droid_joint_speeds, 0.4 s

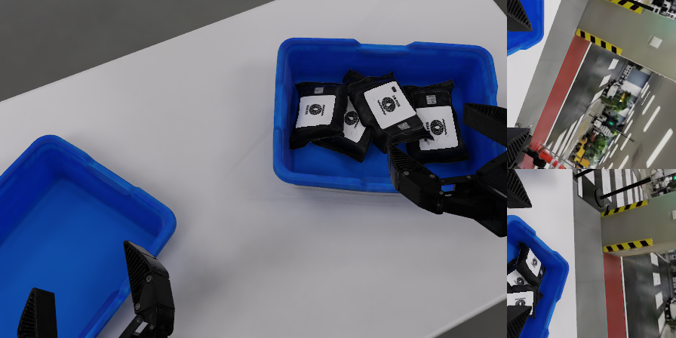R joints 26 -18 -10 -144 -33 45 -7, 434 -232 238, 90 16 -41, 12 -99 -12, 104. L joints 29 7 -8 -133 29 15 5, 438 139 261, 98 -18 -13, -11 -89 44, 104. Camera 214 66 810, 39 -18 -90, -42 -91 0

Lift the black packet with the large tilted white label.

[-0.87, 0.22, -0.26, 0.15, -0.70, 1.52, -0.60, 0.07, -0.14, 0.14, 0.03, 0.04, 0.87, 0.22, 0.11, 0.04]
